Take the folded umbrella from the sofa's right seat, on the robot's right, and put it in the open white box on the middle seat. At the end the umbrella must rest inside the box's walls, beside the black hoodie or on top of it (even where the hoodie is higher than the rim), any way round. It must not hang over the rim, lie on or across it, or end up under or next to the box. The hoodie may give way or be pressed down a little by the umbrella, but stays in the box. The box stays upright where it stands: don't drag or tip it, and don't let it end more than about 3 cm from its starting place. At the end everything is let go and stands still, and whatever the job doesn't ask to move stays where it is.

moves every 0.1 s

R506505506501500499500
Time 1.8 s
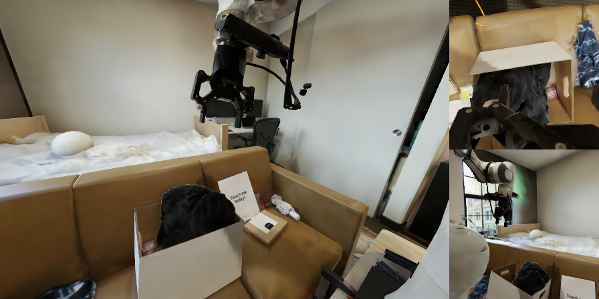C517 R499514339486598487410481460088e603436275

R512510512502500498500
R524519523504499496500
R534527534506499494500
R545536545508499493500
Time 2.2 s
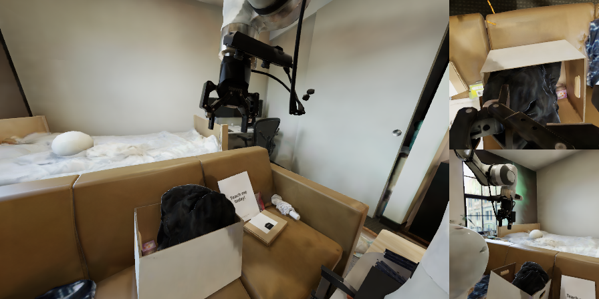C517 R505519344490599490409487460088e603436275

R552542552509499492500
R556547555510498491500
R558548556510498491500
R557549555509498491500
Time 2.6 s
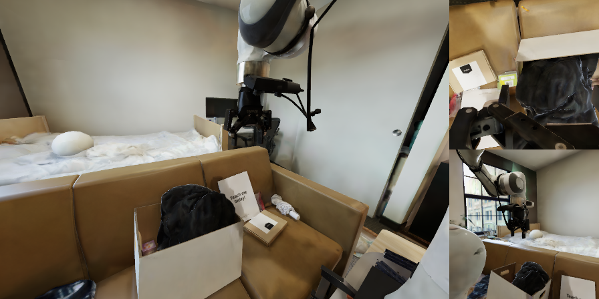C517 R521533360499600498409499459088e601436277

R557549554509498492500
R556550554508497492500
R556551553508497492500
R555552553507497492500
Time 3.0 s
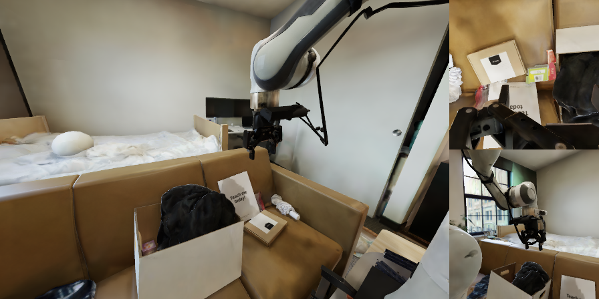C517 R539548376508599507410510458088e598435283

R554552553507498493500
R553553553506498494500
R553554553506498494500
R553556553506498494500
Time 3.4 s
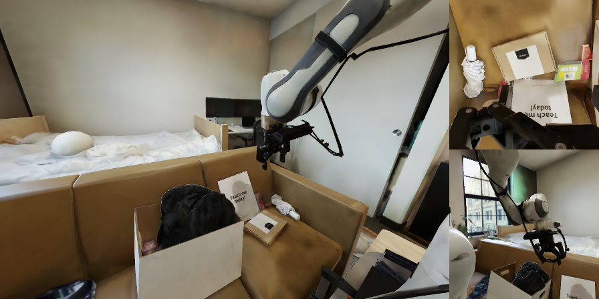C517 R555564392515598513411519458088e594436296

R552557552505498494500
R550559552505499495492
R548560553504500496492
R546561555504500496487
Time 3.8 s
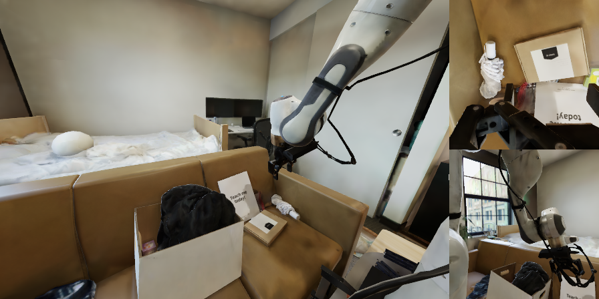C517 R572580405520596518413526457080e591440313

R545562557504500496494
R545565557504500497488
R544567557504500497494
R544569556503500498489
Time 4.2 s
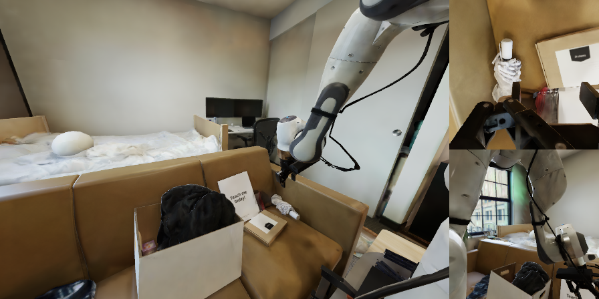C517 R586598418523595520414530458067e590450334

R544571556503500498494
R543573555503500498487
R542575554503500498491
R540578552503499499493
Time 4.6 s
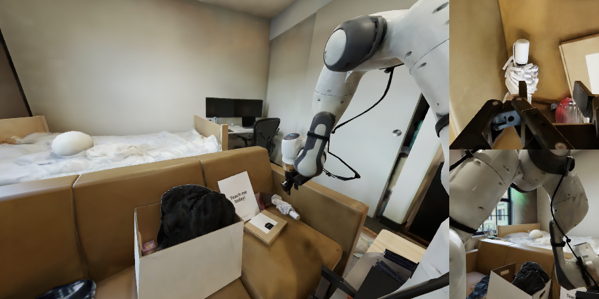C517 R599618430525595521414531459055e590467351

R539580551
R535576547
R531572543502498500500
R525562538502498500500
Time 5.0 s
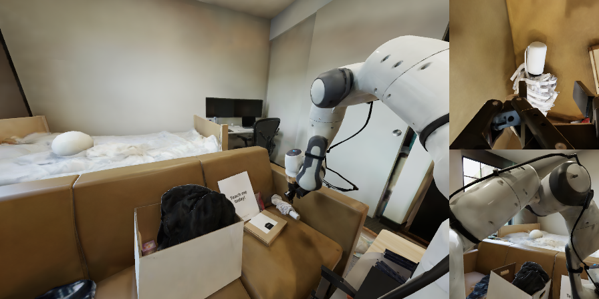C517 R611639439525594521414532460055e593486364

R518553534502498500500
R511542528502498501500
R507533524
R503521519
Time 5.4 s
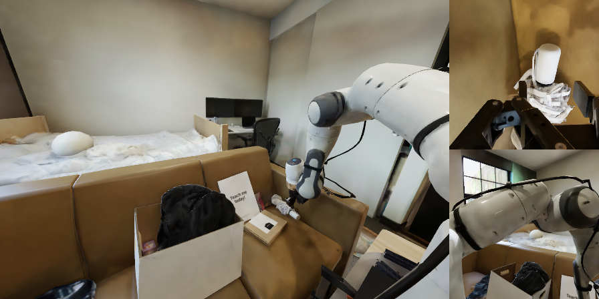C517 R615652445526594522415533459055e596499368

R500511515
R499505511
R498501509
R498501507
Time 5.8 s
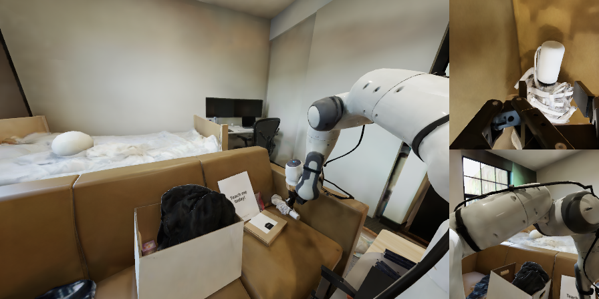C517 R615653446526594522415533459055e597502368

R498501506
R499502505
R500502503
R500501501
